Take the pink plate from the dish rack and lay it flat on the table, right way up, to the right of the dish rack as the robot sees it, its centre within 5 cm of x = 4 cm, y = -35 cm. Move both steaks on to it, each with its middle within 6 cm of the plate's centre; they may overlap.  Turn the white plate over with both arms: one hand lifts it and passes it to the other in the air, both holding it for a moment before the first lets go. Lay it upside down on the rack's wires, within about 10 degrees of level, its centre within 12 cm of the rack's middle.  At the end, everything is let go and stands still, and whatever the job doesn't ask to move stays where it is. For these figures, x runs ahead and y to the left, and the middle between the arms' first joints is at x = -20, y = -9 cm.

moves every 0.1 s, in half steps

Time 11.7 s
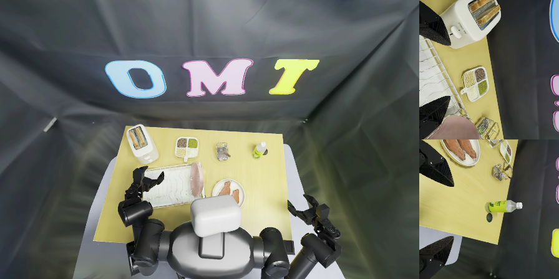C565 R620786299474557578595501531093e577768193 L426785340526557578595501468093e428777220

R485508498500488493488 L512498497506510506491
R470516497501476486488 L523496496513522511491
R443536490500456477468 L541500487521540520474
R423548488499440468474e536450451 L553502483528552527477
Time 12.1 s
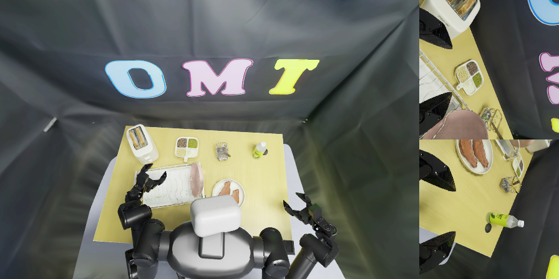C565 R614788299467559574587489548078e578767191 L432782340535550579587514453082e428775213

R415556483498434466469e553442452 L559506478529556529473e442444430
R412558478497432464481 L557506478530556531483e419444455
R414558481499434463476 L557508478531558533481
R412554485499434463484 L560506480530558531487
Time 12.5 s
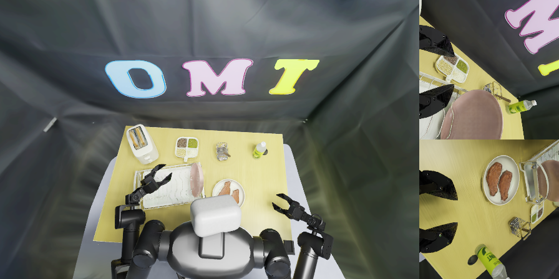C565 R594800296453571552543467584041e589758185 L447780336559541569549550429050e415766206

R414552484499432463489e563472511 L561504482530560531487
R412550485502432464500e566476521 L561500485533560532493
R414550484500434465500 L560498487533558532500
R412546485500434465500 L561496489533558532500
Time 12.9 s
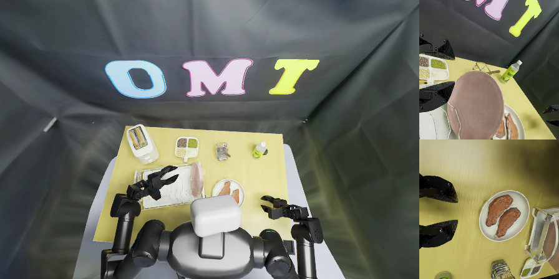C565 R578811293455584529490463592034e601754190 L460780332576542550504574432041e403763216

R417540489503436466500 L561494489534558529500
R418540491502436468500 L559496490532558530500
R420538492502438468500 L557496489532556530500
R423536492502440468500 L557492489531554528500
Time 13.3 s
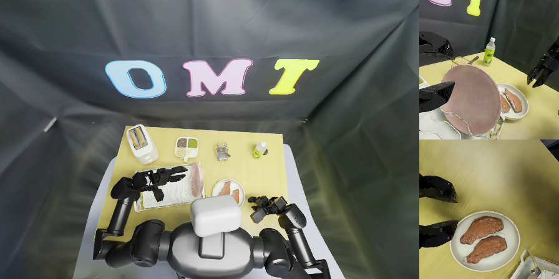C565 R563820291468594513443471577034e611755203 L473778329582549527464583458041e393759236

R438526493503454477500 L555494490530552526500
R456516496502468487500 L555494490530552526500
R478506499500486493500 L541494494524538521500
R495502503 L527494498515526514500
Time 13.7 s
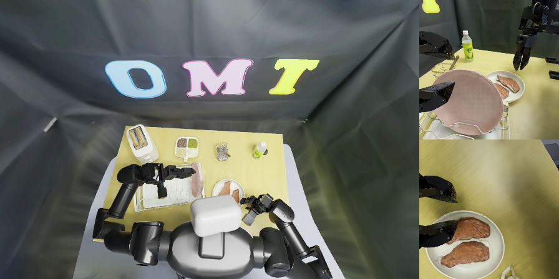C565 R555823290475596508428476565034e613758212 L481777327580558513443581487041e390756253

Re509494507 L513500499506512506500
Re509492504 L504500502
hold
hold
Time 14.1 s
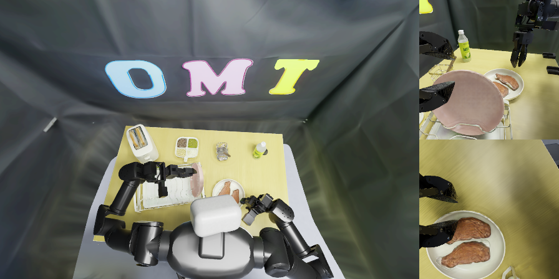C565 R556823290475597508428476565034e614757212 L483777327579560510440580492041e391755257

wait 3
R497508499 L508506498
R495516499 L515510498
R493530497500500500491 L528518497
R491538496500500500491 L537524496
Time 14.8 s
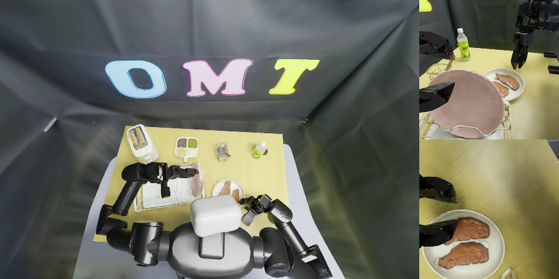C565 R554826290475596509428476564032e613758212 L485780327579560511440580492041e393757257

R491536496498500501493 L536520497500502500494
R490530499 L531516500500502500494
R495528503 L524516504500500500492
R494526501 L522516501500500500495
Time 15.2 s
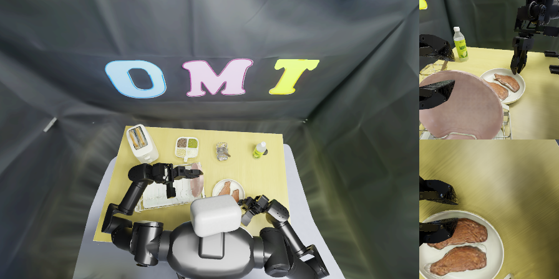C565 R553833290475596508428476564025e611760213 L492784327579561510440580493035e397761258

R498516501500500500475 L513508502500500500465
R500506500500500500475 L505502501500500500467
R501502502500500500483 L499500503500498500476
L500500500500498500495
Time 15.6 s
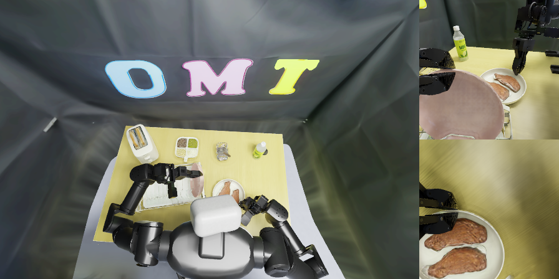C565 R552834290475596508427475564003e611760213 L493785327579561510440579492004e398762258

hold
hold
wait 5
R500500507 L493496500500500493497
R498500515 L483492499501500486497
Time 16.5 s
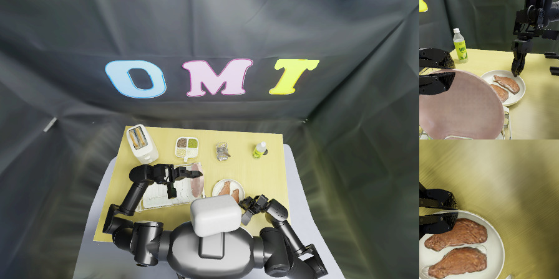C565 R552834291474596508427475564003e610761214 L493784327581558511443582493004e398762257

R494500534 L464488498502500476497
R492500545 L451482497504500467497
R491500552 L443486499503498463497
R491500552 L443490502503496463497
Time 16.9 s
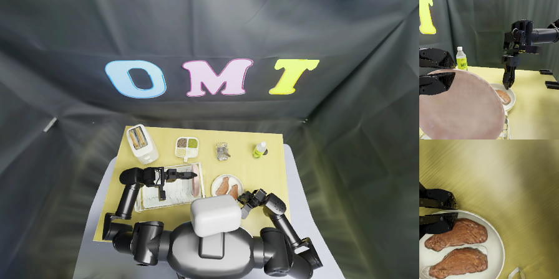C565 R550834299474596508427476564003e608765222 L485780325593536511465593497004e398764252

R492498553 L443494502502496464497
R492498553 L443496502503496463497
R494498548 L451490504503496466497
R492498542 L460482507501496471497e481486504
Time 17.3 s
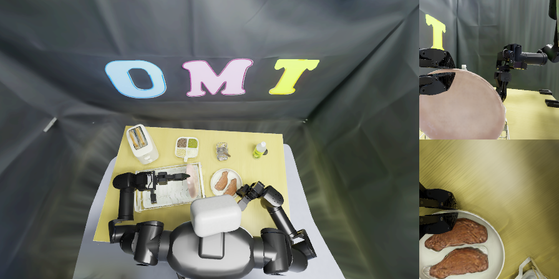C565 R549834308475596508428476564003e606768230 L476778324598513512487599498004e403768251

R494498522500500500514 L485466506502498492497
R498498508500500500511 L505458504499500510497
R500496500500500500521e512492504 L540446497496504524497e416416496
R502492499500500500514e516488504 L559444497494504536497e416398511
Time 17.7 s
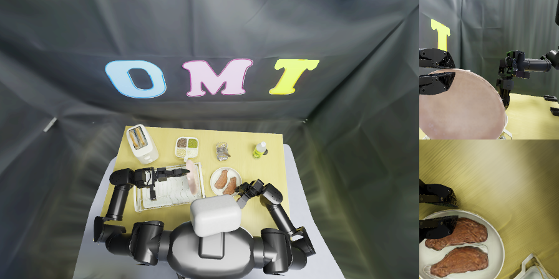C565 R549833311474596508428476565019e606768232 L478766328597517515483598497004e390756251

R506478499502500499511 L581440496492502545497
R506468499502500499505 L594442505489498548497
R515438498502496496506 L582444521480488537497
R522412498504494495500 L568450539472474524497
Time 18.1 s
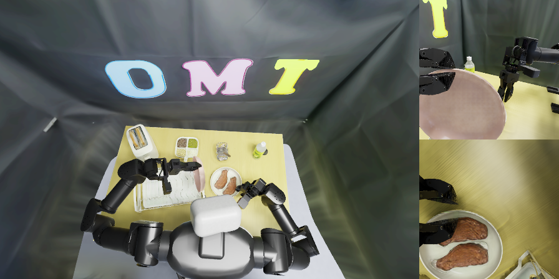C565 R551824310476597508426476563028e609765234 L494755333587546518457588480004e384743261

R524384516517484485507e551454528 L555468549468466517497
R522370529528472476505e559440548 L550474549469464511497
R518362534530466473508 L547494551468464510497
R518362534530466473506 L548510553467464508497
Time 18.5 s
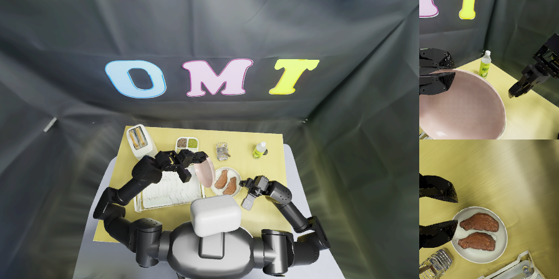C565 R555802314487597518415480548034e618757241 L501753343576558528459577451004e391747272

R514364538533466473507e539432570 L549528555467462508497
R513366541533466473505e537424573 L551540554468462510497
R502382555531466470505 L550544552466464509497
R487398571530468473500 L549544555466462509497
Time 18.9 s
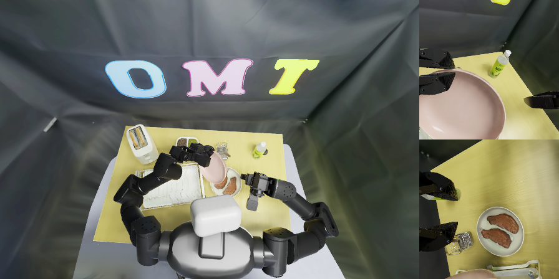C565 R557777323499593537403490522042e623744255 L510761355563570532474559423004e409752288

R472420582527470475500 L547536558467460511497
R470434586525472476500e483438592 L550530556465462512497
R471454569521478480500 L547520558467462511497
R477464551515486486500 L543514560468462512497
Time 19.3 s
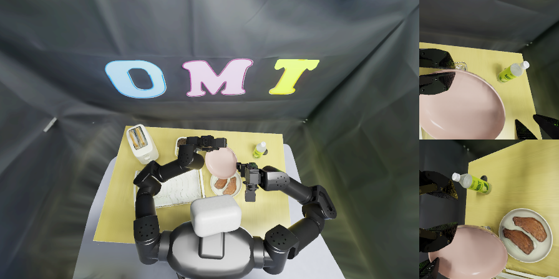C565 R551763339505584554400505501043e620733273 L520769368547584528499532405004e432745305

R487484524508492493500e497468523 L530508547476472510497
R498492508e510466506 L519502535485480506497
R504498500 L506502518493490504497
L501500506
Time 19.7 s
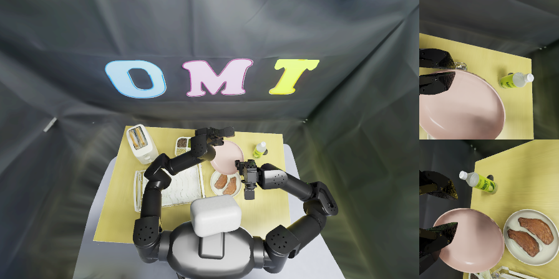C565 R550761342505583556400507499043e620729276 L524770374541588525509523403004e444738310

L497500502
L497500502
L497500502
L497500502
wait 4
R502508508
R504518514500498500500
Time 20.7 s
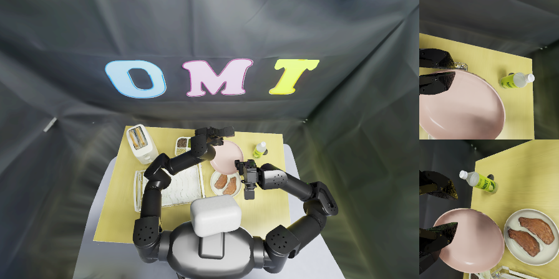C565 R550761342505582556400507498043e620729276 L523770374540588525509523403004e444738310

R508534525502496499500e510486494
R510544532502494499500e510484494
R510540529501496497493
R507534524499500498493
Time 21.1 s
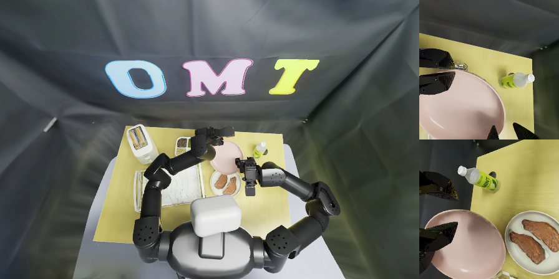C565 R551768348503582558400507495042e621727275 L523770374540588525509523403004e444738310

R501530518499500498490
R499528514499500498493
R498518508498498501463e499494503
R498508501498498501466e503490501
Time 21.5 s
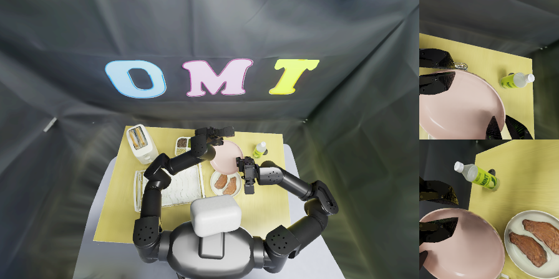C565 R551773350503582557400508495015e621728275 L523770374540588525509523403004e444738310

R504500502500502500476
R498500501500500500494
R497500499500500500495
R497500499500500500495
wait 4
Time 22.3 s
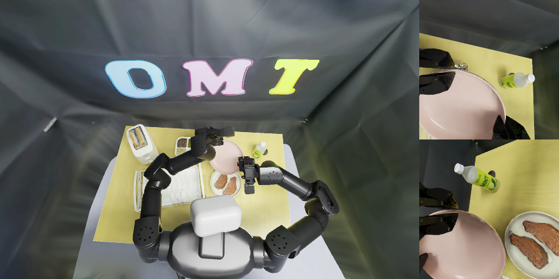C565 R552773351504582557400508496006e621728275 L523770374540588525509523403003e444738310

L501500502500500500516
L501500502500500500516
L500500500500500500513
L500500500500500500505
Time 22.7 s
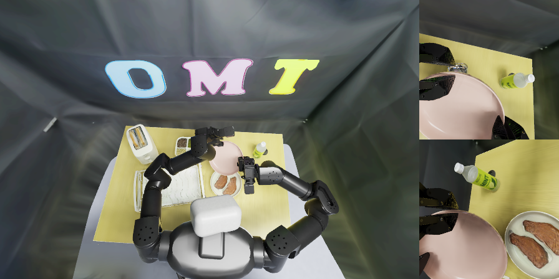C565 R551773351504582557400508495005e621728276 L523770374540588525509523403017e444738310

hold
hold
hold
L496492498500500500519
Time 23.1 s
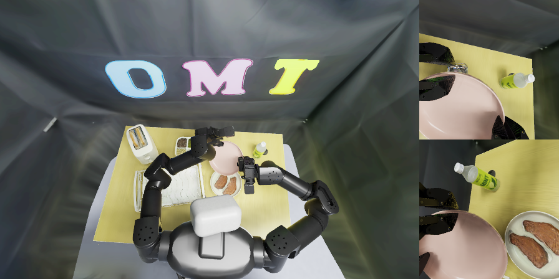C565 R551773351504582557400508495005e621728275 L523769374540588525509523403020e444737310

L492486495500500500518
R518510487494498501495 L487474494500500500519
R532522472489496504495 L483468491500500500511
R560540445482496509495 L460458484501494495515
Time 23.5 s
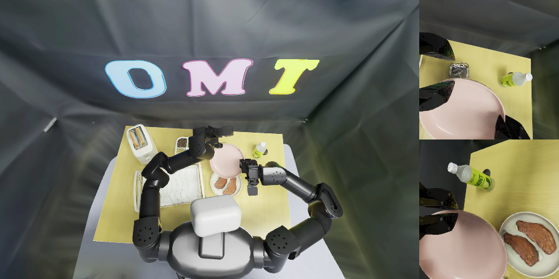C565 R554777346499585552400504492005e624726270 L520764372541588525509523403041e440736310

R578556423474492511495 L435454476501490490511
R591562415471492510496 L408478476500484481508e406520472
R592562417469494511496 L394506475500478477500e399554448
R594564416469494511496 L386520473499474475500
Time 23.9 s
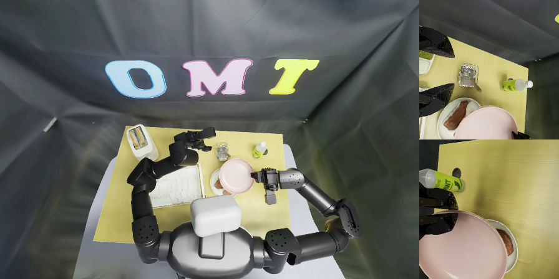C565 R570789328486594533402491484005e633718253 L502761367549582531524521405050e424741304

R594564416469494511496 L391520470498476473500
R594564416469494511496 L389520471498476473500
R592564417469494511496 L388520472500474472500
R593564414468494510496 L387520470500474472500
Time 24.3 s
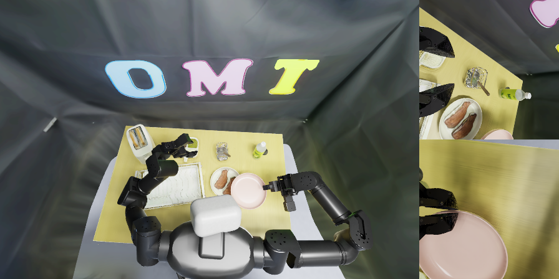C565 R587802310475596510405478480005e636713244 L481764362558572539543514411050e412757285

R591564415469494511496 L385522468497474472500
R572576434476496510496 L385520471498474473505
R555586451481498504496 L386520473498474473505
R522592471489500502496 L408518478498478478500
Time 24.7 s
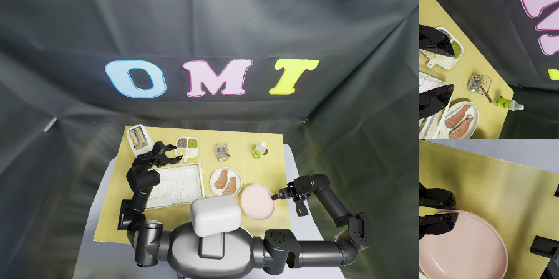C565 R599815299470595495407470480005e636714243 L462767357563562548557505418054e410769264

R507592489 L431514483498484485500
R500572493 L466506490499492491500
R502552492 L486502497
R502536496 Le491496496
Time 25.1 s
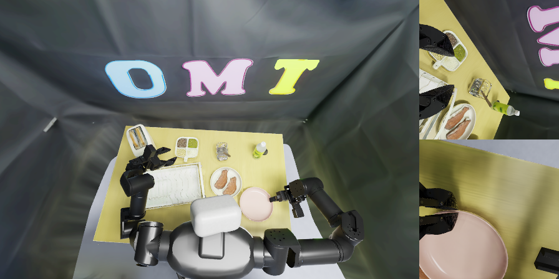C565 R600831298470595494407469481005e635720246 L453769355563557552563500423055e412773257

R502532496e495524503 Le490494499
R502518499500500500524e496520500
R502506499498500501524
R504502500499500498519
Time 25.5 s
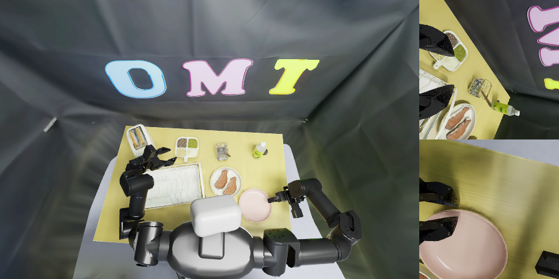C565 R600834297469595494407469481023e634723246 L453769355563557552563500423055e412772256

R503502501500500500507
hold
R504502500
hold
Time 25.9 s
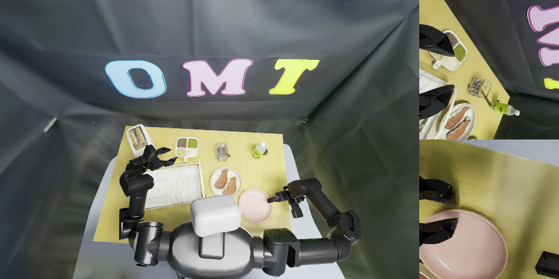C565 R600834297469595494407468481026e634723246 L453769355563557552563500423055e411772256

hold
hold
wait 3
R505486501
R508472502
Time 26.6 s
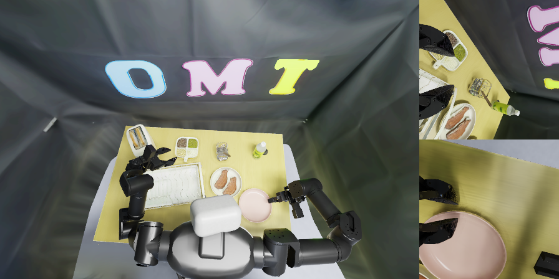C565 R601833297469595493407469481026e634722246 L453769355563557552563500423055e411772256

R488450514498508497515
R463440524496518493515
R417458540494530490529
R387484542490536487522
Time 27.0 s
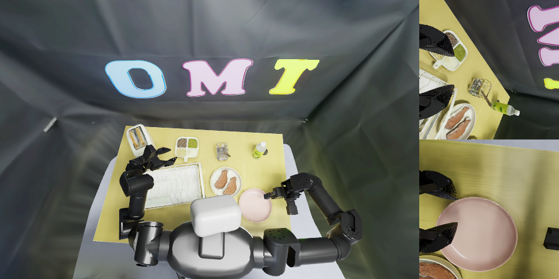C565 R595824301474596494404474494044e634722247 L453769355563557552563500423055e411772256

R408496522490526492515
R399496518488528491516
R381496531487538487512
R354494532487538489508
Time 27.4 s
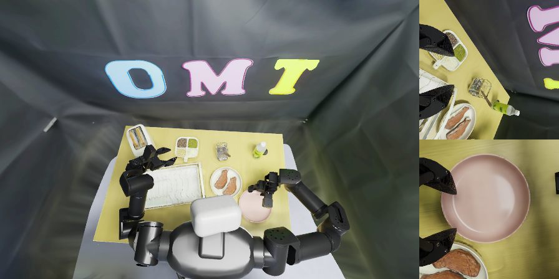C565 R571824309483598492405485526068e628733255 L453769355563557552563500423055e411772256

R357492530487538489500
R358490531487538489500e428590555
R360490530487538489500e412592560
R390492522491528493500
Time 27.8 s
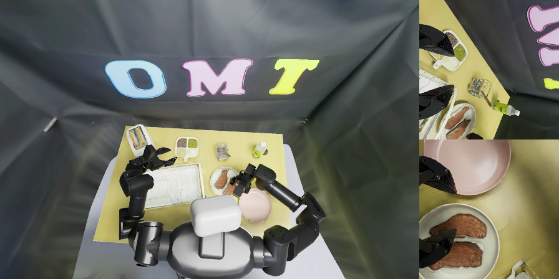C565 R545823315489599487416498554069e616748266 L453769355563557552563500423055e411772256

R425492515495516496500
R467494511499508498500
R486496504
hold
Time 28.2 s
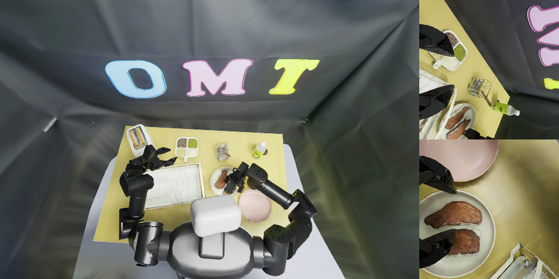C565 R539823317490598486419500559069e610752270 L453769355563557552563500423055e411772256

hold
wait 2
R503504512498490504500
R505510525496480509500
R515518552493468516490
